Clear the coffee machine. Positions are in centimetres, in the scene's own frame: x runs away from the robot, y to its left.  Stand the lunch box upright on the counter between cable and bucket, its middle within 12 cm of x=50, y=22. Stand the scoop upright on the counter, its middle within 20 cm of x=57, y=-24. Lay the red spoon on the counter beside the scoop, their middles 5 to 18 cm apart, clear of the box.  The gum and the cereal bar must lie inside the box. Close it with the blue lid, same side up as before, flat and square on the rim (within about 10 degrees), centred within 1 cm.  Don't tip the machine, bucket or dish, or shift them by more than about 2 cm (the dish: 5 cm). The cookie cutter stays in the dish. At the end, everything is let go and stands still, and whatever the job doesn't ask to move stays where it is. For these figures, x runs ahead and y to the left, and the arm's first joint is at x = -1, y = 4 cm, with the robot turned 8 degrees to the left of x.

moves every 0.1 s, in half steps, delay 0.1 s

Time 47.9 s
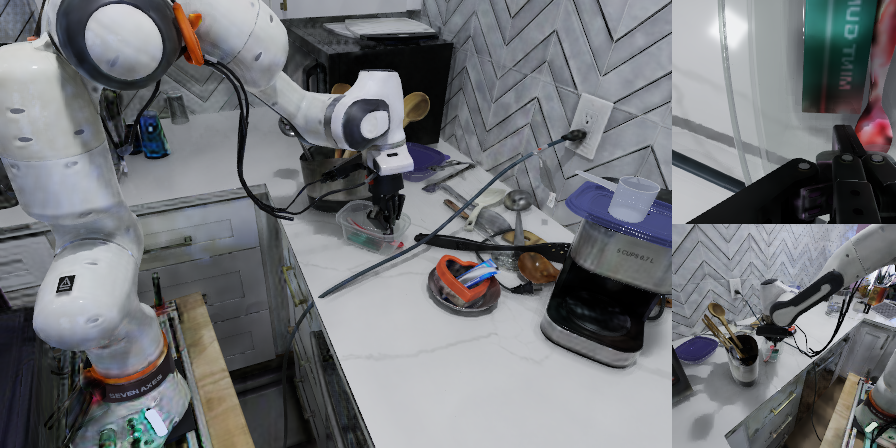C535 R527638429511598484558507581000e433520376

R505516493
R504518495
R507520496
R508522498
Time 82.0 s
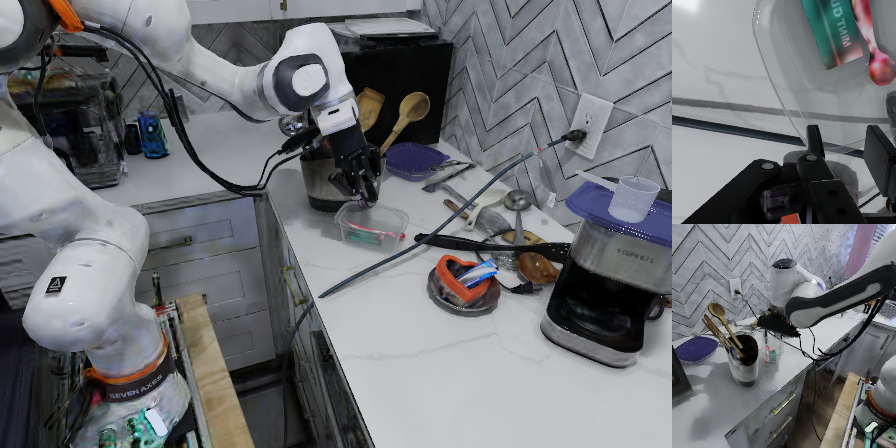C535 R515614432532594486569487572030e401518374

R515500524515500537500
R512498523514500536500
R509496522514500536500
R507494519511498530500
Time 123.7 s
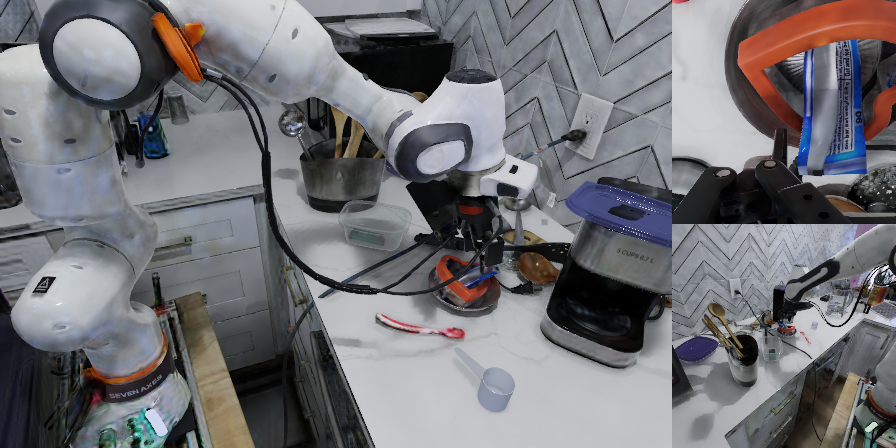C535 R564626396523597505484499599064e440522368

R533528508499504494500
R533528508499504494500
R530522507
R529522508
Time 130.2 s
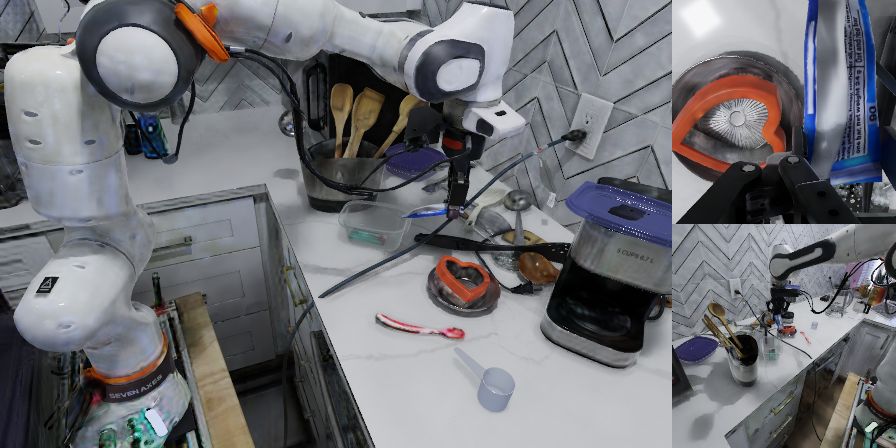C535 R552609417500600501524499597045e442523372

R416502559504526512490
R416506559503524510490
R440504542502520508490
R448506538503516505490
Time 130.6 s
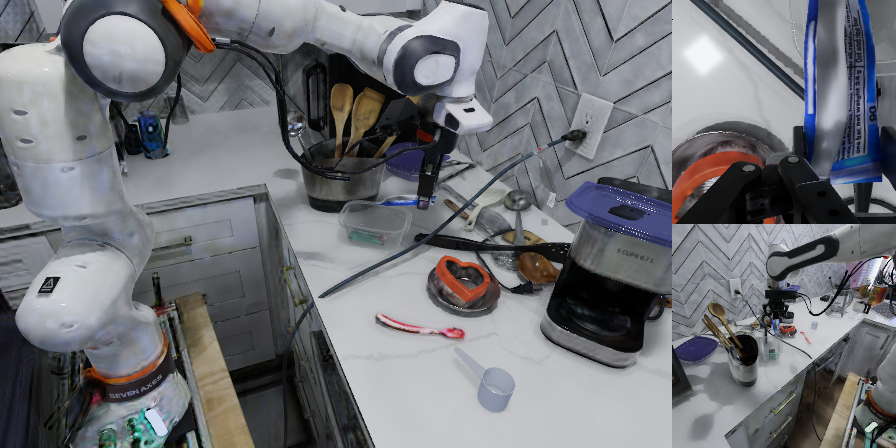C535 R540610425495600502532500595045e438521373

R452508534502514504490
R455512534504512503490
R459510534503512501490
R467508533503510501490
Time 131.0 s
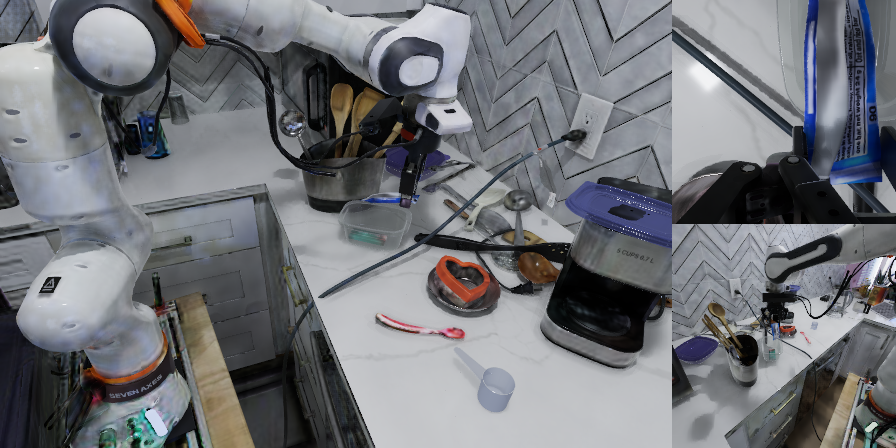C535 R533612429492600501536502593045e435521374

R481504525504510498490
R487504522504510498490
R490504523505510497490
R490506525505508497490
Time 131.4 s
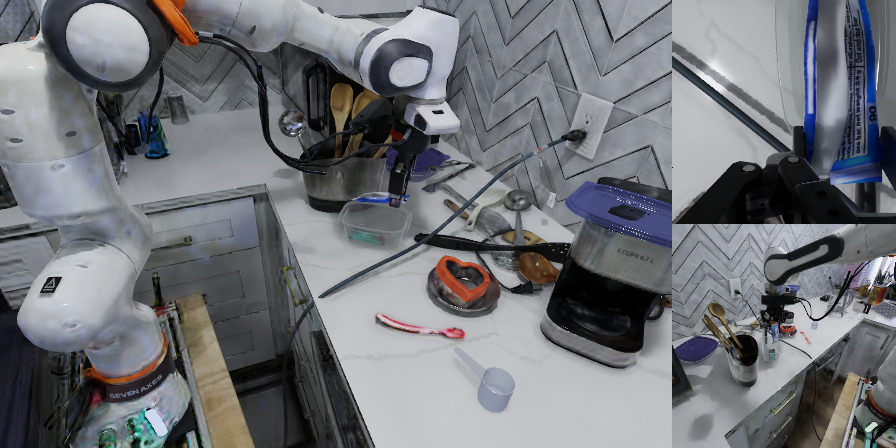C535 R529613431491600501537503593045e433520374

R490506528504508495490
R490506528504508495490
R491504527504508495490
R496502522504508495490
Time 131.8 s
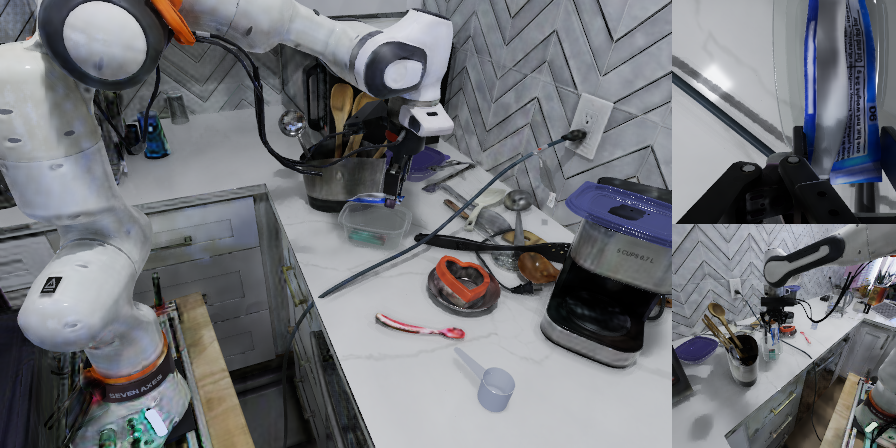C535 R527614432490600501537503593045e432520374

R501500520504508495490
R503498519507508496490
R505498518507508496490
R506498517505508497490
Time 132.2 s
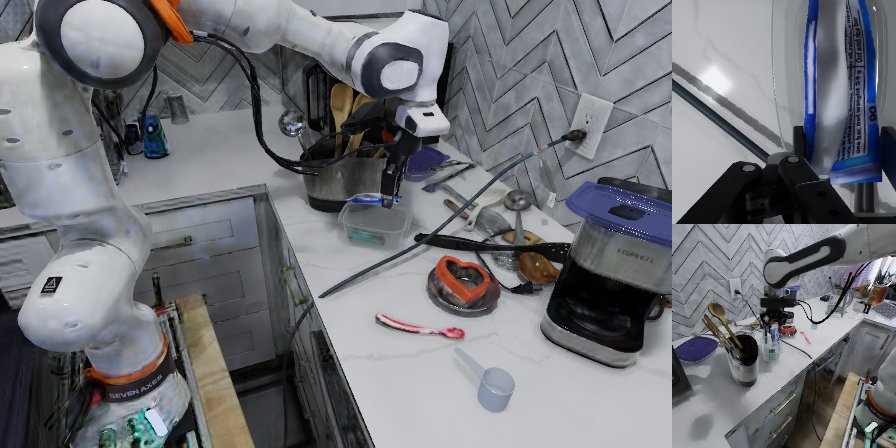C535 R526614433490600501537503593045e431520374

R506498515504508495490
R505498513504506495490
R503498510
hold
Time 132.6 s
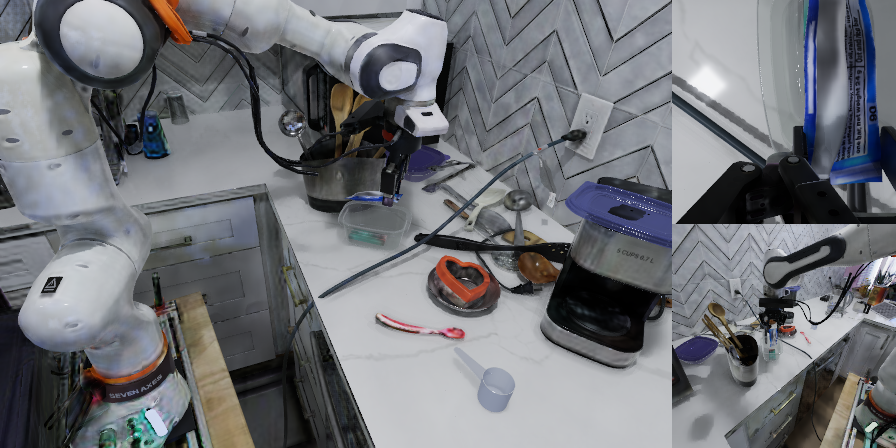C535 R526614435492600503539501592045e431519374

hold
hold
hold
hold
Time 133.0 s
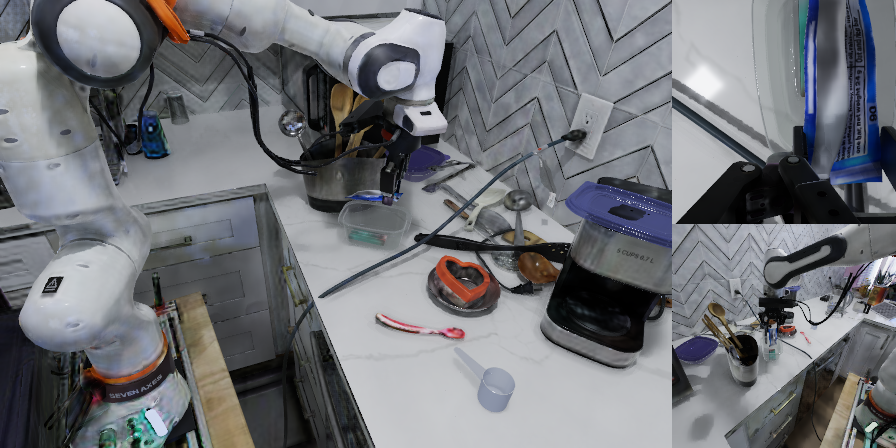C535 R526614435493600503540500592045e430519374

hold
hold
R505526506500492500490
R514552513500484500490
R515576512499480503490
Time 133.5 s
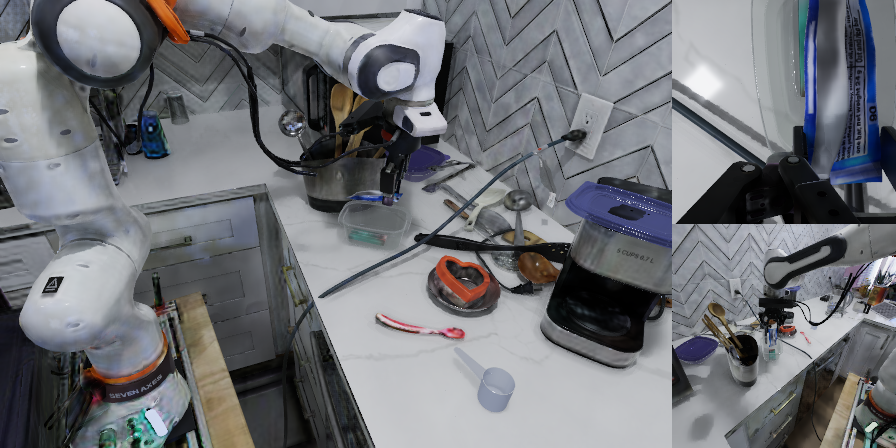C535 R526615435493600504540499592045e431520374

R517586511499480503490
R519582506498484501490
R518570504498486501490
R513554503497490499490
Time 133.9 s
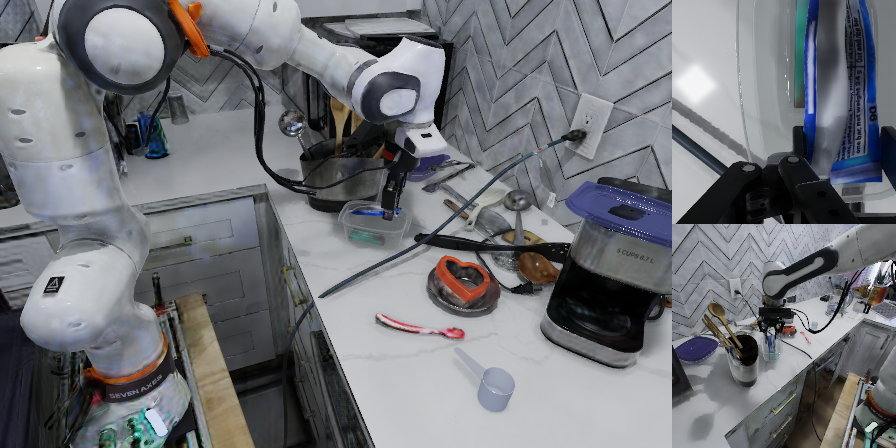C535 R527626437492600504535499594045e435521375

R510542502497490499490
R508534503497492499490
R507528501497492499490
R508522503497492499490
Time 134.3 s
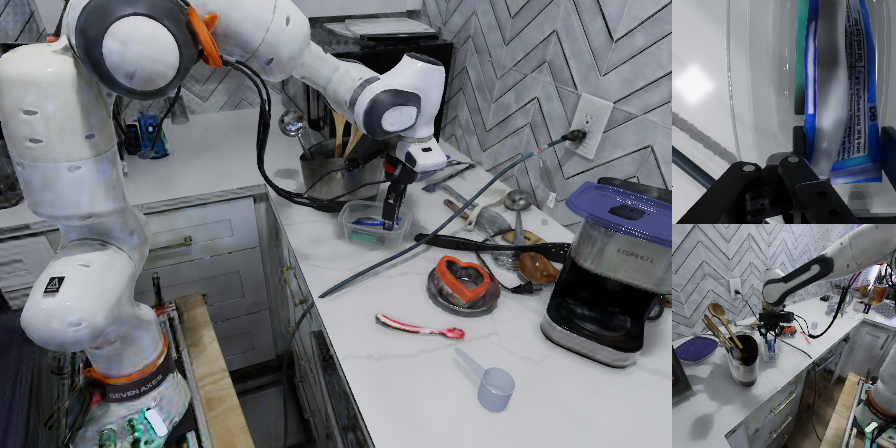C535 R527632437491600504534499594045e438522375

R510522502497492499490
R510524502497492499490
R510526502497492499490
R507524501497492499490
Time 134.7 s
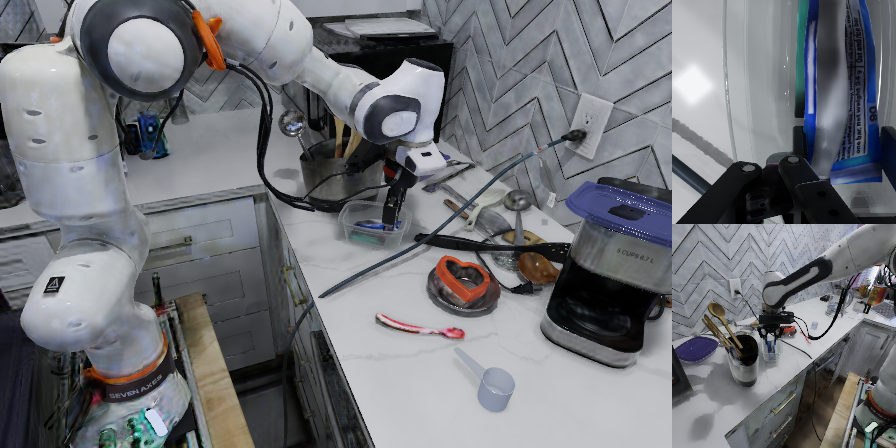C535 R528634437491600504534499594045e439522375

R507518501497492499490
R507512501497492499490
R508508503497494499490
R508508503496494497490
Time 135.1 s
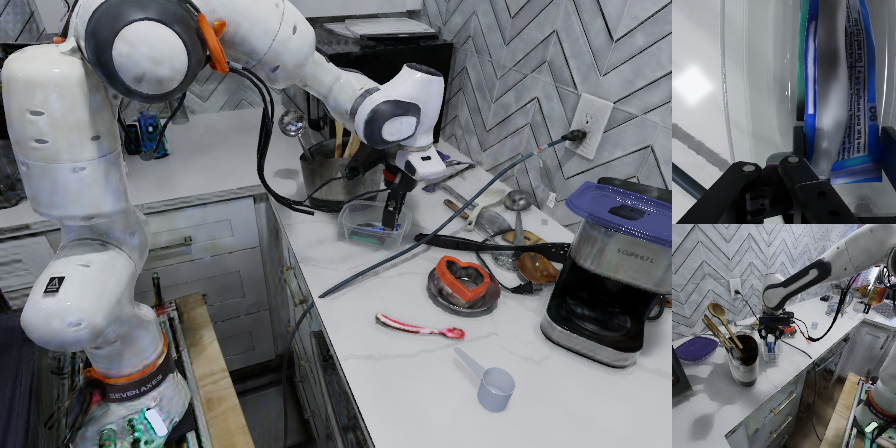C535 R528636437491600504533499594045e440523376

R508508503497494499490
R507504501
R507502501
R509498500
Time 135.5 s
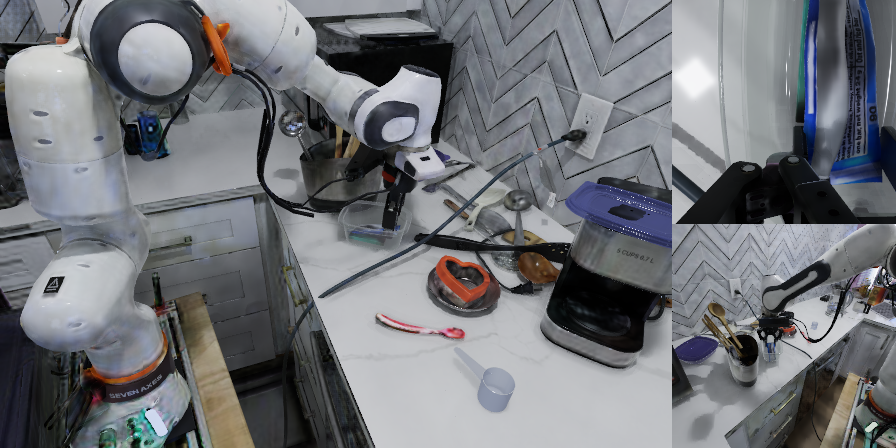C535 R528637437492600502531501595045e441523376

R507496501
R503496501
hold
R496498500
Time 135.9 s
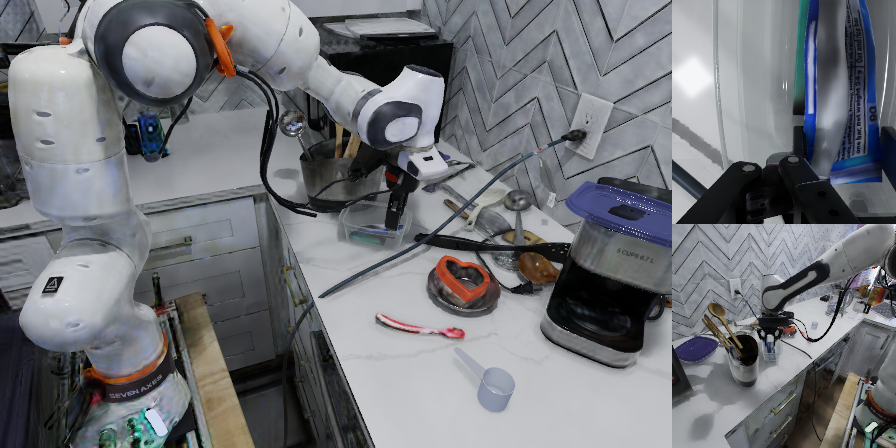C535 R529637437492600503531500595045e442523376

R495500498
R496500497
R496500497
R496500497
R496500497
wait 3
